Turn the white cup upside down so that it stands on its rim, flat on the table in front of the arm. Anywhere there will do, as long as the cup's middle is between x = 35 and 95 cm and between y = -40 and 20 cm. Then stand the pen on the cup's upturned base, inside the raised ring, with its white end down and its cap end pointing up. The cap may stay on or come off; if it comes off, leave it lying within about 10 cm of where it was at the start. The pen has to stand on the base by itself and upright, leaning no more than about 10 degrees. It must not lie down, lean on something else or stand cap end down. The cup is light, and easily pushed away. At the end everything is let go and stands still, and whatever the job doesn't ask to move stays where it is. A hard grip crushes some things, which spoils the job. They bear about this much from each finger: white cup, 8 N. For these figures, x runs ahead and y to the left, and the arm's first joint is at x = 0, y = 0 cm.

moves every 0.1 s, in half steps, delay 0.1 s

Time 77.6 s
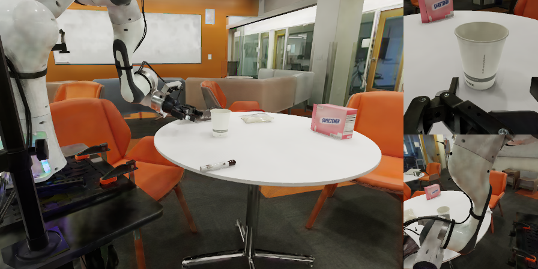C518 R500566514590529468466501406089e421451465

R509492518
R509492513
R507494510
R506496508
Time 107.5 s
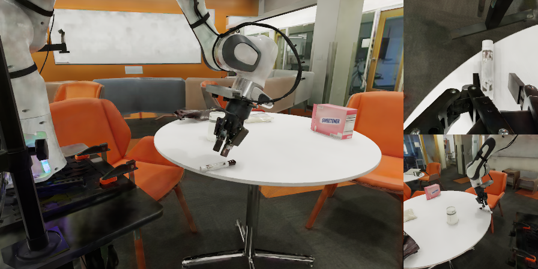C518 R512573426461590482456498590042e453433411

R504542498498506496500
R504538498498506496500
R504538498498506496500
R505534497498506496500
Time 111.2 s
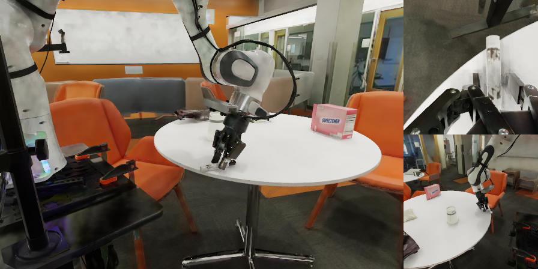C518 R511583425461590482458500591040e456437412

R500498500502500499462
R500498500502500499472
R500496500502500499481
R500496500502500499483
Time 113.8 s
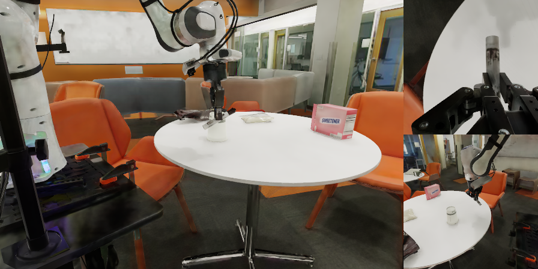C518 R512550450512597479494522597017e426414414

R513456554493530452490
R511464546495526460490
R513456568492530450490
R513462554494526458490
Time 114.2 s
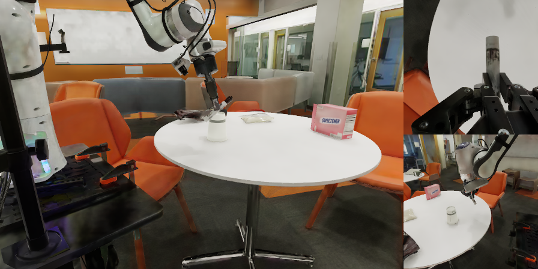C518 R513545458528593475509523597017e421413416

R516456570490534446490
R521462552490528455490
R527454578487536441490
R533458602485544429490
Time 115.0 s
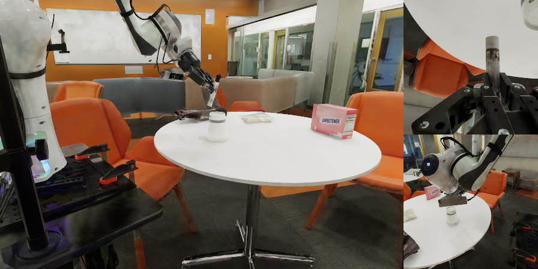C518 R511533483562562452553512584017e419419434

R542536593490528451490
R542526559494518467490
R538510534495512478490
R531496520496508484490
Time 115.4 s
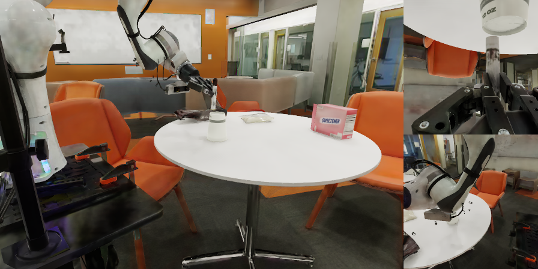C518 R513539495567548443564503577017e422432450

R523486513495504487490
R517486511494504489490
R513488511494502489490
R510494511495502491490
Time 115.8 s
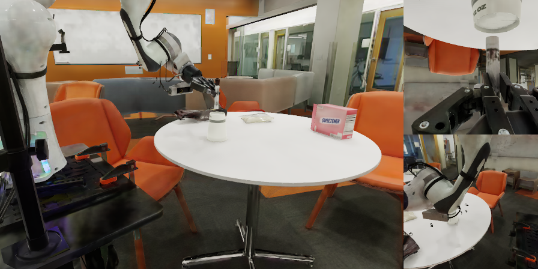C518 R515538496567545441565501576017e423435452

R506500508497502495490
R505502504
hold
hold
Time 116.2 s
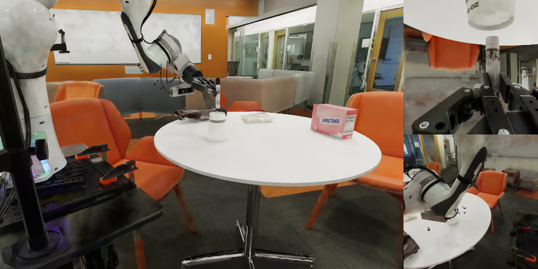C518 R516538497568542440566500575017e423437454

hold
R498498496
R496500497
R496500497
R496500497
R496500497
R496500497
R496500497
R496500497
R496500497
R496500497
R496500497
R496500497
R496500497
R496498497
hold
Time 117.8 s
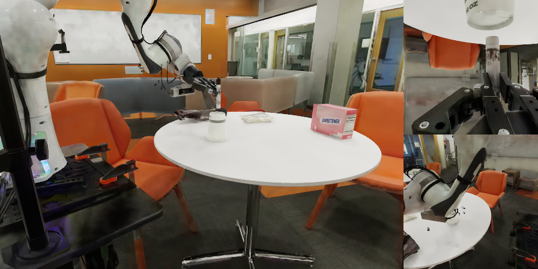C518 R516538497568542440566500575017e423437454

hold
hold
hold
hold
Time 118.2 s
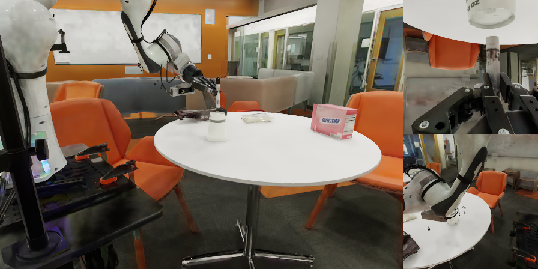C518 R516537497568542440566500575017e423437454

R501504502
R502510499
R502518499
R501524497
R502528499
R504532503
R505530504
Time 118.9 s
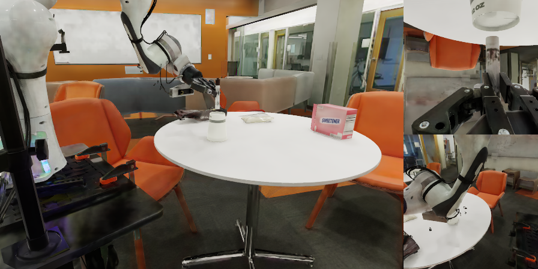C518 R515539495568542440566501575017e423437454

R505530506
R505530506
R506530508
R506528508
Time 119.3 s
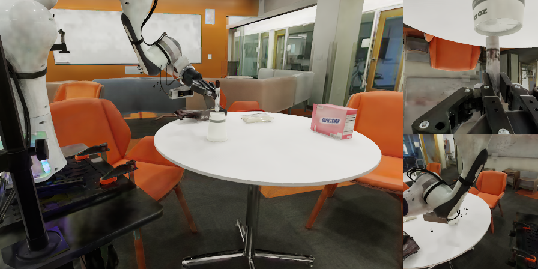C518 R515541495568542440566502575017e423437454

R506524508
R507520510
R507518510
R507516510
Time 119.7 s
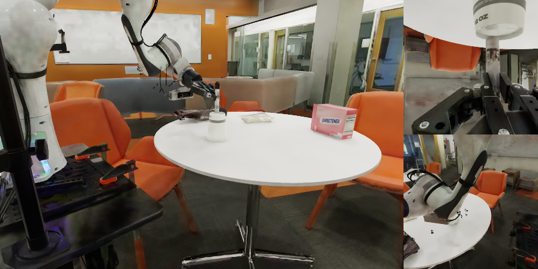C518 R515542495568542440566502575017e424438455

R507516510
R509514509
R508510507
R508506507
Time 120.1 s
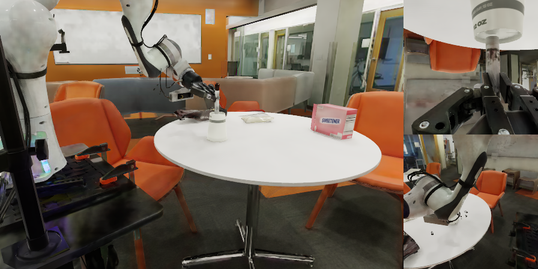C518 R515543495568543440566501575017e424438455

R506506503
R504506503
R503506501
R500506500497498499540
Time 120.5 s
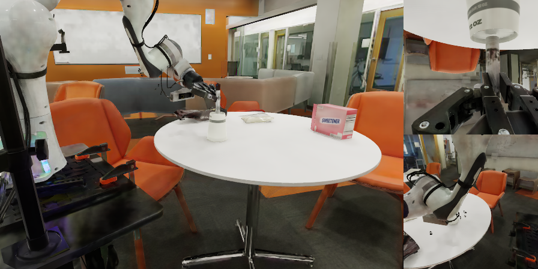C518 R516543496568543440566500575017e424439456

R500506500497498499540
R500504500497498499540
R501498502499498498533
R504490503499498498524
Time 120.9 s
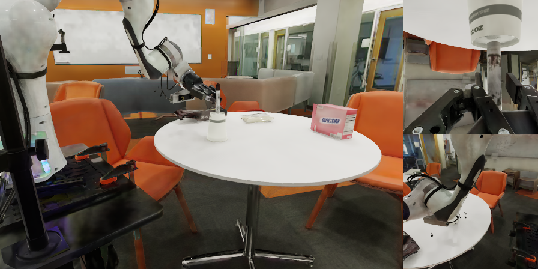C518 R516545496568543440566501575041e424440456

R504486503501498497515
R503488501499498498505
R500490500
R499492498
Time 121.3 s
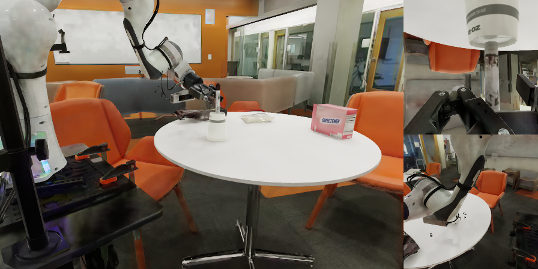C518 R516545496568542440566500575060e424440456

R496492497
R498494496
R497494495
R497494495
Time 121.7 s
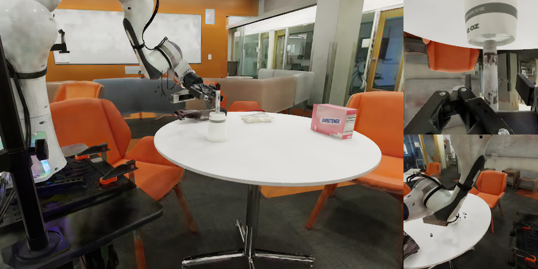C518 R516545497569542440566500575060e424440456

R497496495
R495498496
R495498496
R488498504
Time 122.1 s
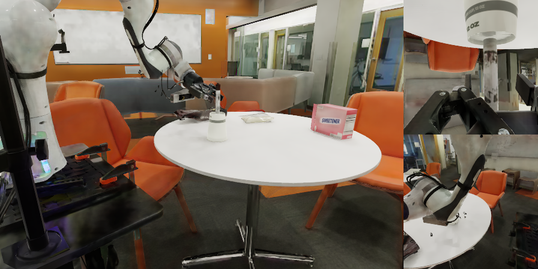C518 R516544496569542440566500575060e424440456

R481496512
R466492527
R453488536
R458490528
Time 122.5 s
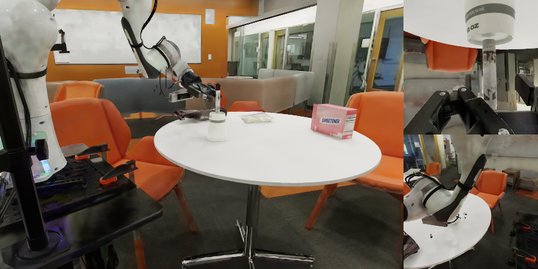C518 R514543499570542442564500577060e423439457

R457490529
R460492528502508504500
R464492526502508504500
R467492524502508504500
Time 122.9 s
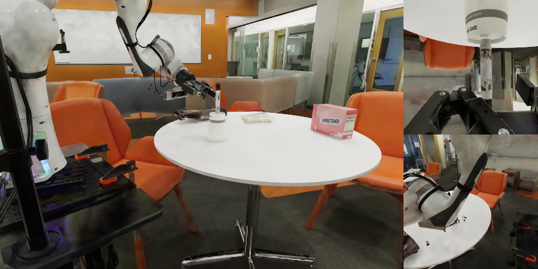C518 R509541503571541443563500578060e420439458

R472494519502508504500
R474496516500508504500
R475498513500510504500
R477498512500510504500
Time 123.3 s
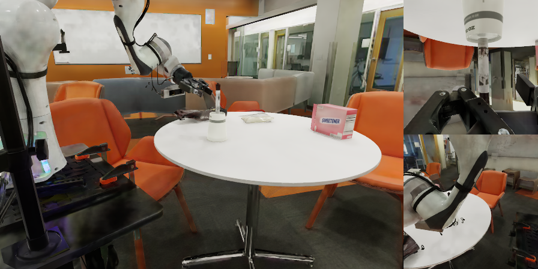C518 R506539506571541443563499578060e418439458

R476500515500508504500
R476500515500508504500
R480502510498508505500
R483504507498508505500
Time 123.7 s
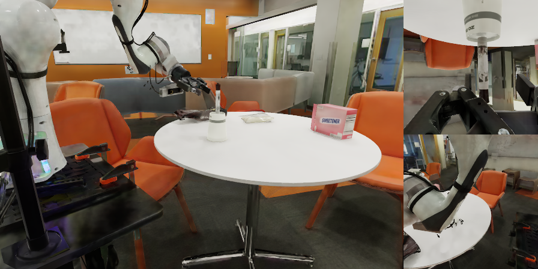C518 R504538508571541443563498578060e418439458

R488506504498508505500
R490508503498508505500
R490508503498508505500
R490508503498508505500
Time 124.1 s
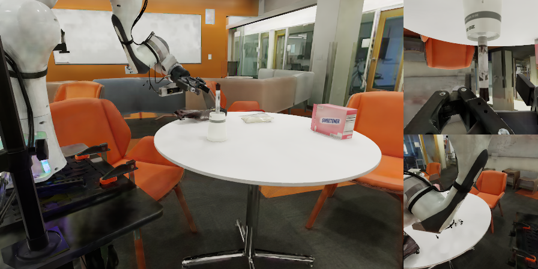C518 R503538508571541442564498577060e417439459

R494510505500506504500
R498510505
R502510504
R503508501
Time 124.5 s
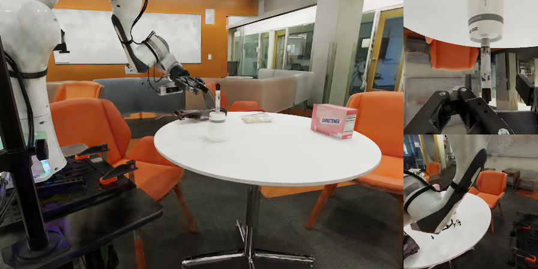C518 R501538508569542440566500575060e417440459

R504506500
hold
hold
hold
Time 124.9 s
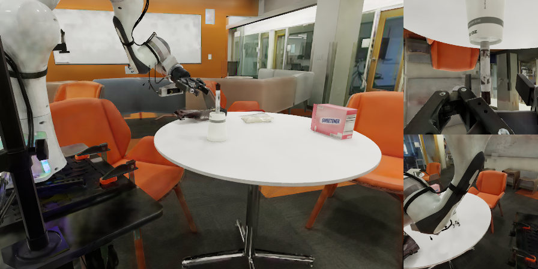C518 R502539508568542440566500575060e418441460

hold
hold
hold
hold
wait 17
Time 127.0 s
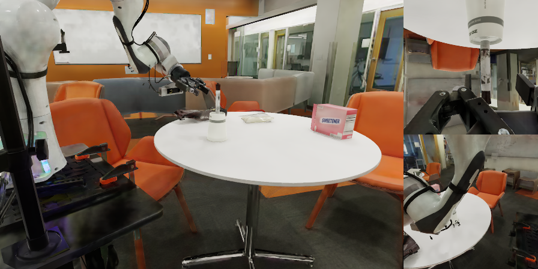C518 R502539508568542440566500575060e418441459

done
